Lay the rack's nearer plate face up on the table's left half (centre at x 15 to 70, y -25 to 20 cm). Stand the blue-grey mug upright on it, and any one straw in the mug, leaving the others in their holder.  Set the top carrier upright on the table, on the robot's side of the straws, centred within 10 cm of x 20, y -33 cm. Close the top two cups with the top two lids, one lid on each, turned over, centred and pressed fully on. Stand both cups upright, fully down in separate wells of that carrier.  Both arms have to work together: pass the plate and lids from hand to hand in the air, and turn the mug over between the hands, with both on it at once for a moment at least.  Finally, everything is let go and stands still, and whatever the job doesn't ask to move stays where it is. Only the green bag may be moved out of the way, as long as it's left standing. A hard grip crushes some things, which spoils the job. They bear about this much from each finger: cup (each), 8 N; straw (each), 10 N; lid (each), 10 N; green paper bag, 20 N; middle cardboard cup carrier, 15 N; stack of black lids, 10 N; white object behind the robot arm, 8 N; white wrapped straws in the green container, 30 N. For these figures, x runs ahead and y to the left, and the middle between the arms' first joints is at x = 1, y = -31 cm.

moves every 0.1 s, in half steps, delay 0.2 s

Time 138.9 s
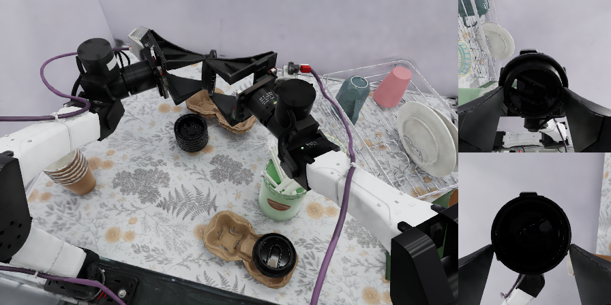C558 R495615362439499579498600499089 L490615369590500544501400498070

hold
hold
hold
hold
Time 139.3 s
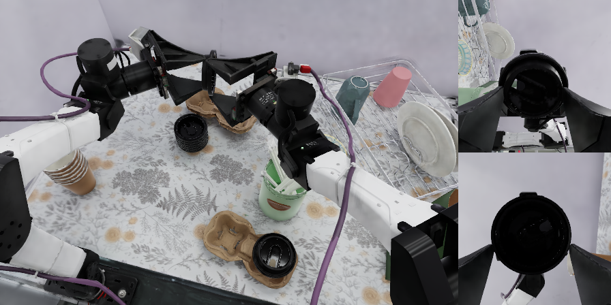C558 R495615362439500579498600498089 L490615369590500544501400499070

hold
R500498500500500500514
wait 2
R500496500
R500496500 L500496498
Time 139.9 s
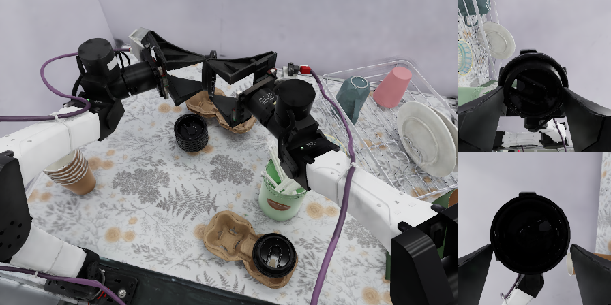C558 R495616362439501579498600498092 L490616369590501544501400500070

R500494500 L500496498
R500494500 L500496498
R500496500 L500496498
R500496500
R500496500
R507496488
R517496477
R527474465501500498500 L484500500
R533450459 L469502501
R550440468506500482500 L441508502501500512500
R564444476509502469500 L420516501502500524500
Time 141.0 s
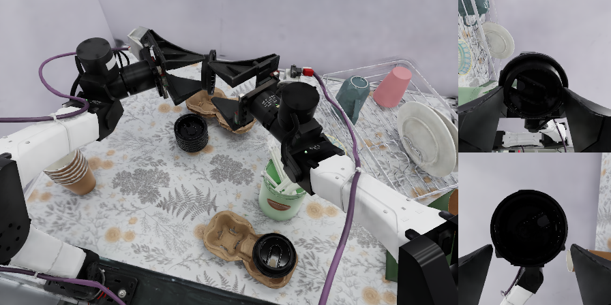C558 R497613358439501579499600498092 L489614368589500545501400498070

R553472489505502470500 L437520496500502525500
R559496498504502466500 L446520488499506529500
R565518497504498464500 L453524483500510533500
R571526497504498464500 L452528481498510533500
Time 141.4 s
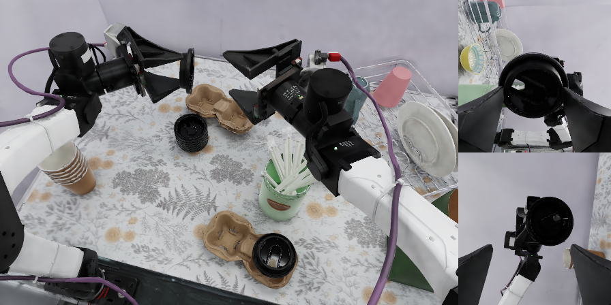C558 R506605355441504580510599503092 L478614369587507548510401496070

R583522497508498463495 L443530479498508535500
R582522491508496463495 L444536472496508536500
R584530488508494463495 L445538468497508538500
R559528488504494472495 L460532470496508528500
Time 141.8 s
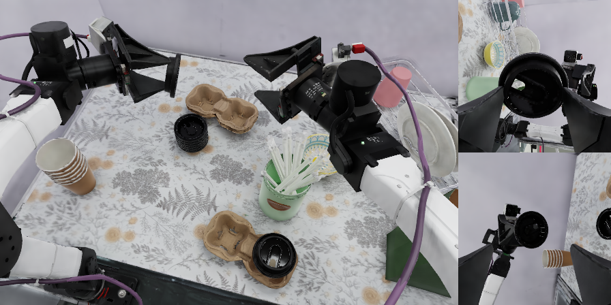C558 R518607356443512581527596505088 L470616367586520548526404494070

R559534488502494473495 L461530466496508526500
R563540487501494471495 L457530465496508528500
R581546487501494469495 L445526466497506532500
R565538489500496475495 L457518473498506525500
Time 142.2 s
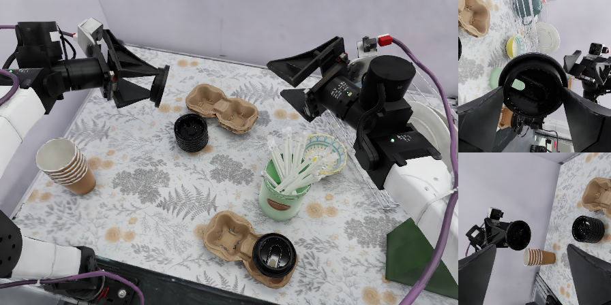C558 R528609355444516581540591509083 L463620364583532546539408494070

R561536488500494475495 L456524469496506528500
R560536486500492475495 L453530466495506530500
R577538486499492471495 L440530465496504534500
R565530489501496477495 L453526474494502526500
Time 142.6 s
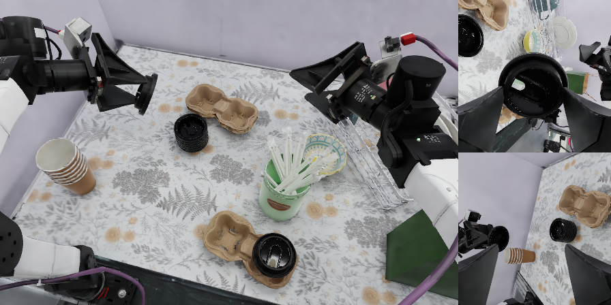C558 R539613355446522582551585511076 L456621360578542546551414491070

R561524488501494477495 L454528470492504527500
R560518486503490477495 L451528466492504529500
R577518486504490472495 L440524465495504532500
R566506491505494478495 L452522472494504526500
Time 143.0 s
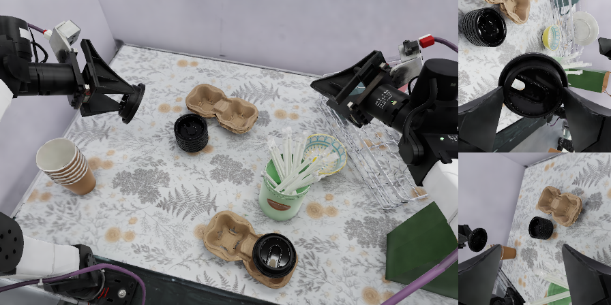C558 R551618354449528581561579511070 L449623356572552546562422490070

R560504492505492478495 L453520468494504526500
R560508492505488476495 L451520466494504528500
R577510494504490474495 L438518463495504532500
R566512499504492481495 L452512470495504524500
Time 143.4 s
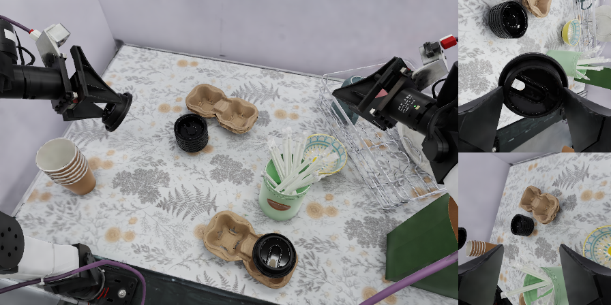C558 R562619353452532582569571513064 L442626353564561547572432489070

R562524500499490480495 L453510466496504526500
R563532497497488478495 L452512462496504528500
R582530499498490474495 L441512461495504532500
R566526499498492482495 L453508468495504524500
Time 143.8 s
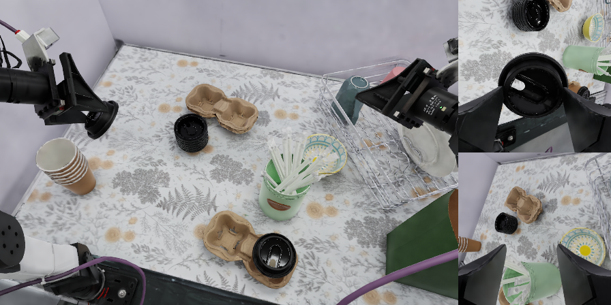C558 R573619352455535582577561517057 L434627350556568547581442489070

R563526497498490482495 L452508470495504524500
R563528497497488480495 L451512468494504526500
R582526497498488476495 L440512465495504530500
R563524497498490482495 L456506469495504524500
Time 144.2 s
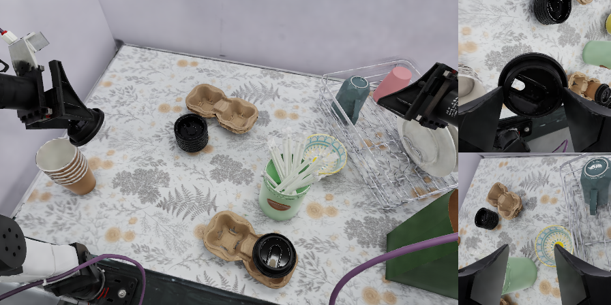C558 R585621352458539582584551519051 L426628346546575548588454488070

R563528495498488482495 L456508469496504526500
R563528495497486480495 L454510470496504526500
R582526497499486478495 L443514468495504530500
R563526497496490484495 L457514473493502522500
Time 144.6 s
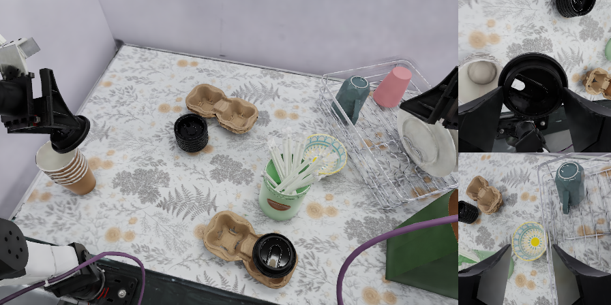C558 R596622351461543582589540521045 L419629343536580549593466487070

R559532496496488482495 L459520475493504524500
R550532496496486482495 L463526476493504522500
R557530499500486482495 L461530476491502523500
R559530498498488484495 L462530480493502522500
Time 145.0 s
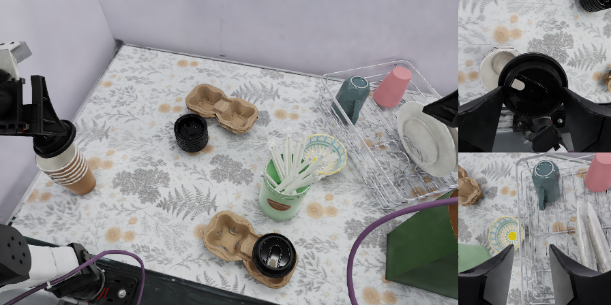C558 R607623351465547581593528524038 L413629340525583550597479485070

R536530497496490493495 L471526490494502516500
R523530503498488492495 L476530493493502514500
R515532505498490492495 L479530497495500514500
R516532506498490492495 L481532496495500514500
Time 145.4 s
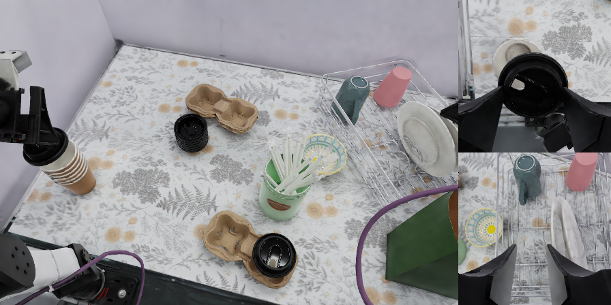C558 R615626351467549581595518527032 L409631337517585550598489485070

R518532506499492494495 L483530498495500514500
R520534507497494495495 L484526500495502514500
R522532505497496497495 L484526502495502512500
R522532507497496497495 L488528501494502510500
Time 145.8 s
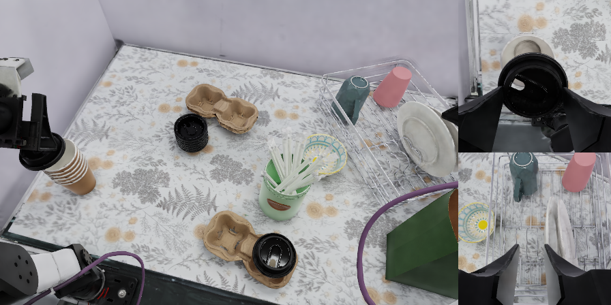C558 R617628352467550580594511532026 L406634336510586551599496486070

R522532507497496495495 L490528502494504510500
R518528506498498499495 L494522501496504507500
R514522505496500501495 L497516503495504503500
R511518504497502503495 L499514502494504501500
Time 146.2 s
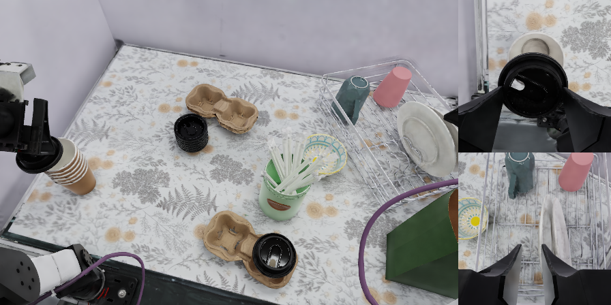C558 R618630352467551579594507534020 L405636336506586551599501486070

R511518504497502503495 L501514504494504499500
R511518504 L503516503494502499500
R511518504 L503516503493502498500
R511518504 L502514501493502498500
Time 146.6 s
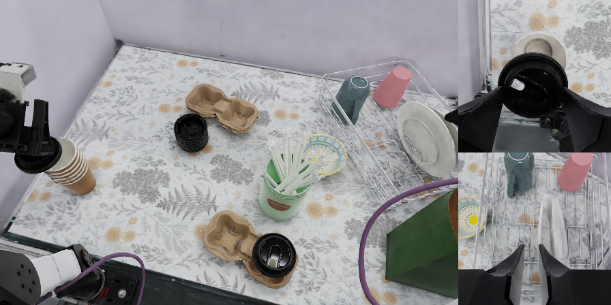C558 R618630352467551579594506535014 L404636336505586551599503486070

R509514504 L500512500493502498500
R505506503 L500510500
L502506500
R500492502
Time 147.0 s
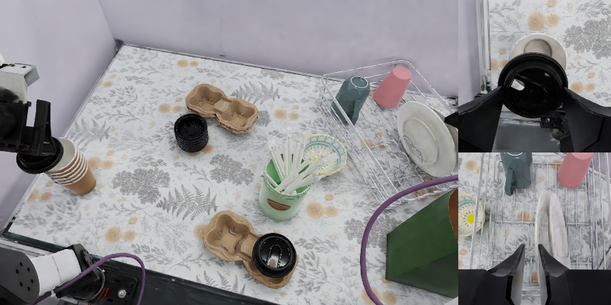C558 R620633352467553578594509534014 L404638337506587549599502485070

R500492500
R498494500
R498496500
R498496500
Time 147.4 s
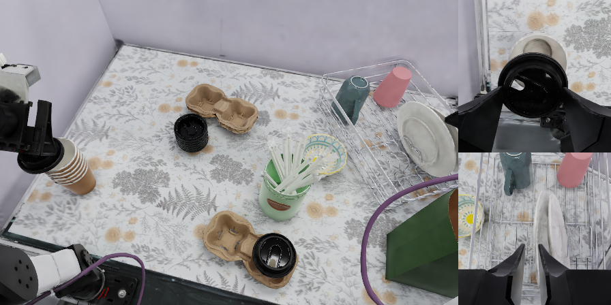C558 R620633353467552579594508534014 L404638337506587549599502485070

R498496500
R498496500
R498496500
hold
hold
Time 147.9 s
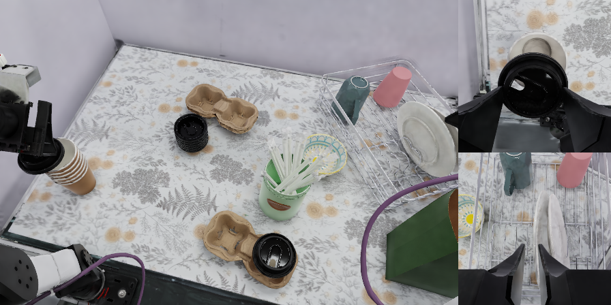C558 R620633353467552579594508534014 L405638336506587548599502485070

hold
R500498500 L499500502
R502500500500498500500 L501500506504500499500
R503506497501494498500 L502502508
R505514497501492496500 L502504510
R503528497500492498500 L504506516505500497500
R501536498498494500500 L505508521507498494500
R498544499497494503500 L506508527509498494500
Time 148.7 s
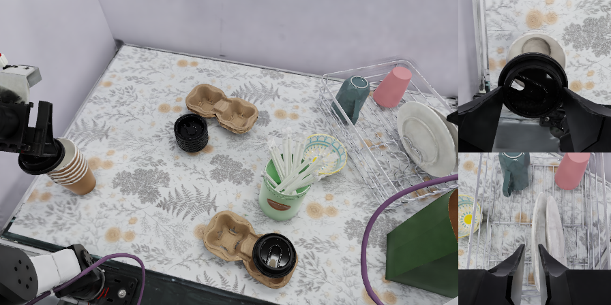C558 R621632353468552579594505535014 L405639336507588548599501484070

R496552499497496503500 L507508531510498491500
R495552497495496505500 L508506527508498492500
R493552498495496505500 L508508525508498492500
R494544499497496503500 L509508520508498492500
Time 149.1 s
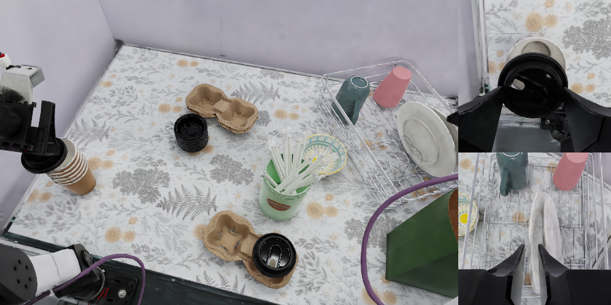C558 R621635353468552579594505535014 L405640338507587549599501484070

R494546499497496505500 L509510520508498492500
R491548498495496505500 L509510519508498492500
R491546498495496505500 L507508521508498492500
R489546498495496505500 L509508520508498492500
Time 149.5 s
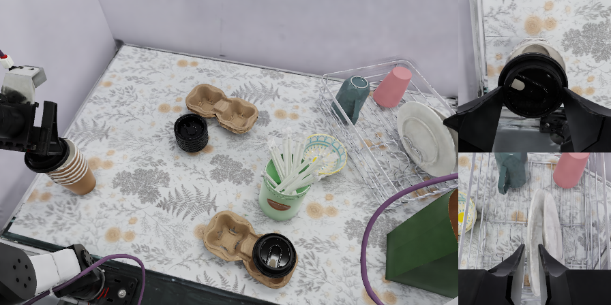C558 R621637353468552580594504535014 L405642339508587549599500484070

R489544498495496505500 L509504519509498494500
R489540496495496505500 L508502517509498494500
R488540495493496506500 L508500515507498494500
R486540493493496506500 L507498513507498494500
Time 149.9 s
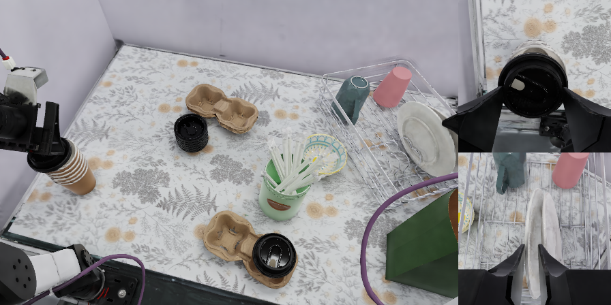C558 R622637354468551580594503535014 L406643340508586550599500484070

R486540493491496506500 L507498513507498494500
R486540493491496506500 L507498513507498494500
R489540490491498506500 L505498511507498494500
R491540490489498507500 L504498507505498495500
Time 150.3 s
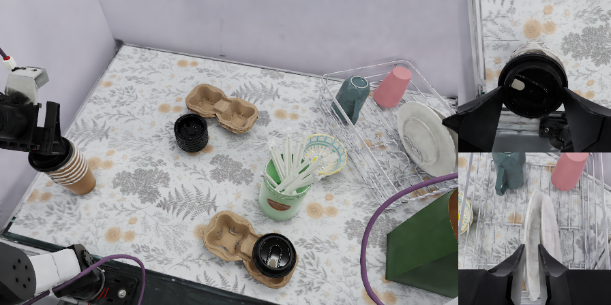C558 R622637354468549581593502536014 L406643341509586551599499484070

R491540490489500505500 L503496503
R491540490487500505500
R491540490487500505500
R491540490485500506500
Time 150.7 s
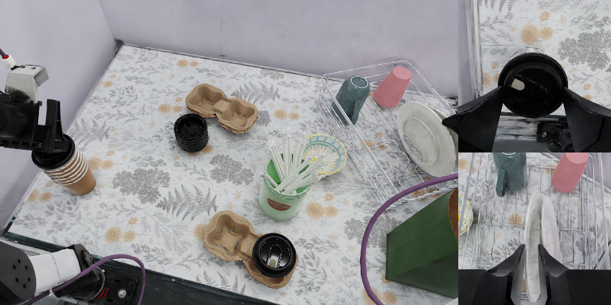C558 R622637354467548581593502536014 L407643342511584553599497485070

R491540490485500506500 L497498497
R491540490485500506500
R500500500500500500500 L500500500
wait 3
R500498500
R500496500
R498494499497502503500
R493492498495502503500
R491492496489504507500
R486496493486506510500
R488494495487506507500
R491492498491506506500
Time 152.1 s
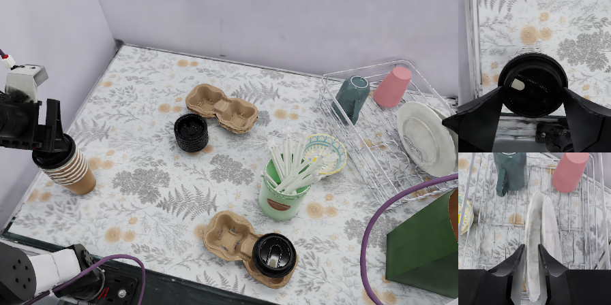C558 R621638354467549580593504536014 L407643342511584553599497485070

R494488501495504503500
R499484504
R499482506
R500480508
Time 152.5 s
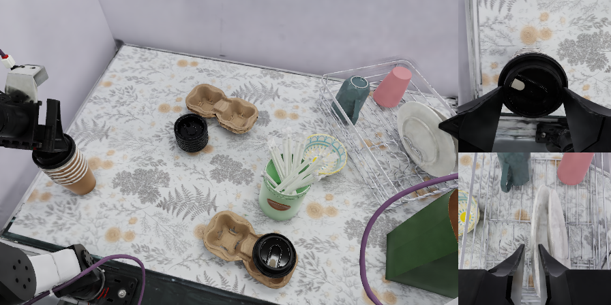C558 R620639353467552579594508534014 L407643342511584553599497485070

R500482508
R499488504
R500496502
hold
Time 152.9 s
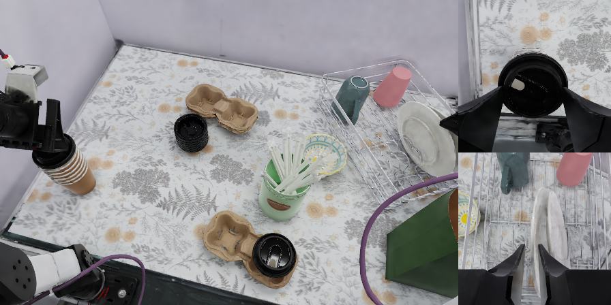C558 R620637354467552579594508534014 L407643342511584553599497485070

hold
hold
hold
hold
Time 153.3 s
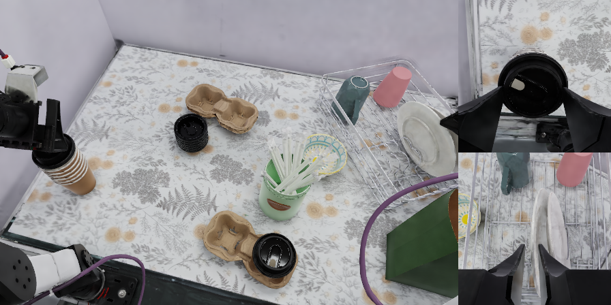C558 R620637354468552579594508533014 L407643342510584553599497485070

R500504500
R500506502
R499516502
R499524504
R499530504
R497536503502500500500
R497536503
R499534502
R499524504
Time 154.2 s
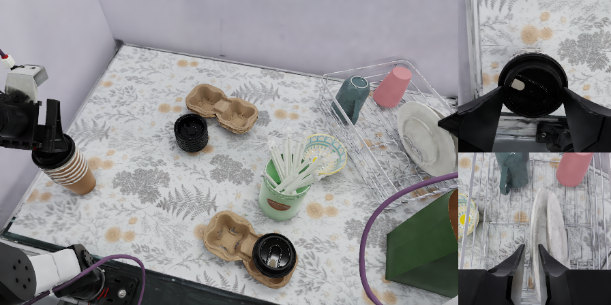C558 R620640354467552579594508533014 L407643342510584553599497485070

R499524504
R498522500
R498518500
R498514499
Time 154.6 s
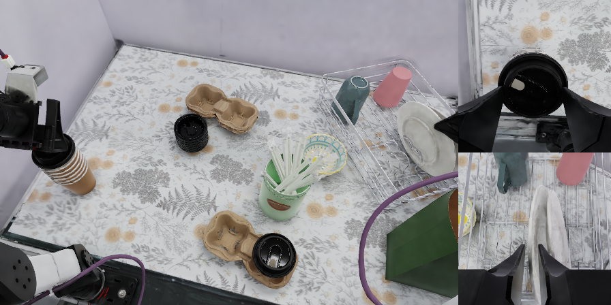C558 R620642355468551579594507533014 L407643342510584553599497485070

R498512499
R498512499
R497514497
R497512497
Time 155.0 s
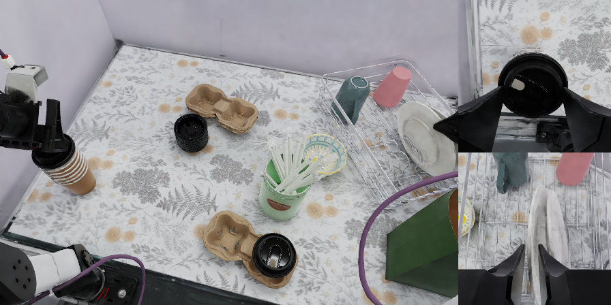C558 R620643355468551580594507533014 L407643342510584553599497485070

R498506499
hold
R500492502
R500494500
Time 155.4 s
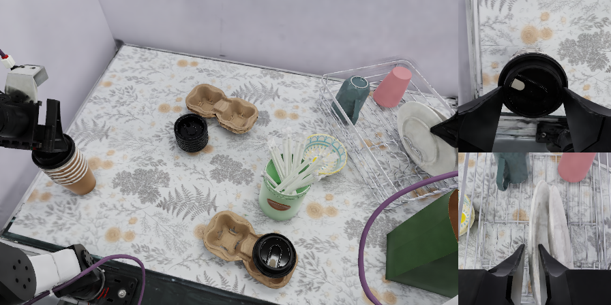C558 R620645355468552579594508533014 L407643342510584553599497485070

R500494498
R500494498
R500494498
R498494499
R500494498
R500494498
R500494498500500500486
R500494498500500500486
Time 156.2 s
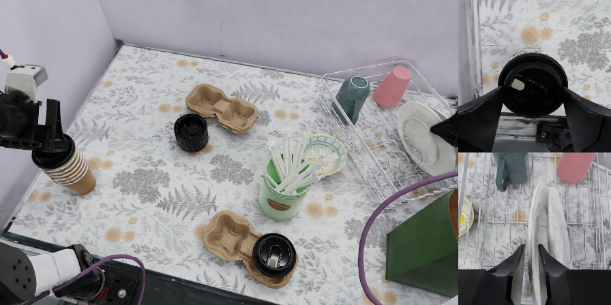C558 R620645355468551579594507533014 L407643342510584553599497485070

R500494498500500500493
R495496495
R493498496
R493498496
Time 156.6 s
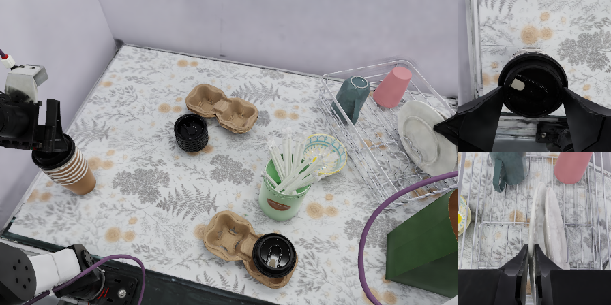C558 R620644355469551580594506533005 L407643342510584553599497485070

R493496496
R493498496
R493496496
R493498496
R493498496
R493498496
R493498496
R493498498
R495496497
R496496499
R496496499
R496496499
R496498499
R496498499
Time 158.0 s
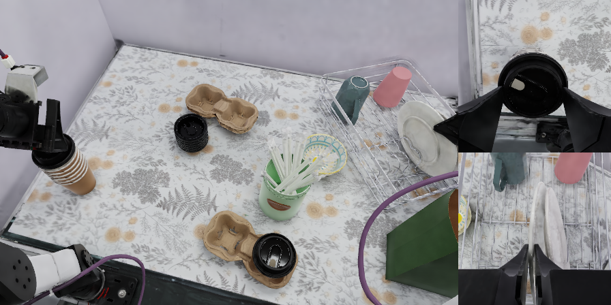C558 R620644355469552580594506533005 L407643342510584553599497485070

R496498501
R496498501
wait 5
L500504498
L500506498
L500512498
L498514499
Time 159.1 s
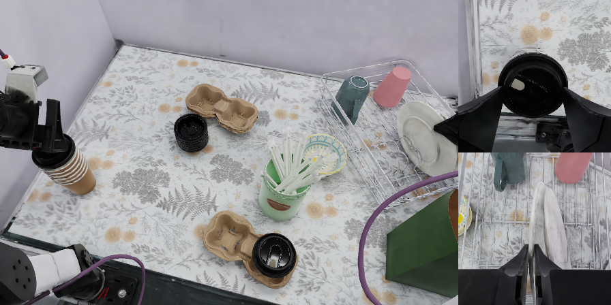C558 R620644355469552580594506533005 L407643342511585552599497485070

L496516499
L496518499
L498516499
L499520496
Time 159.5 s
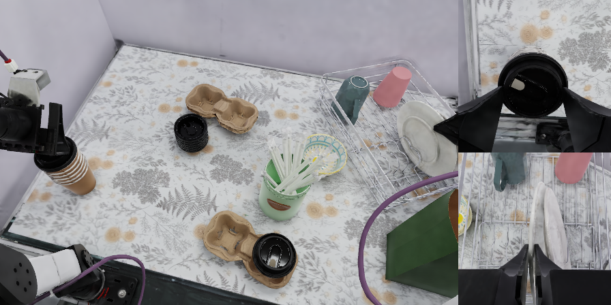C558 R620644355469552580594506533005 L407645342510584553599498485070

L499524494
L499524494
L497516497
L501516494
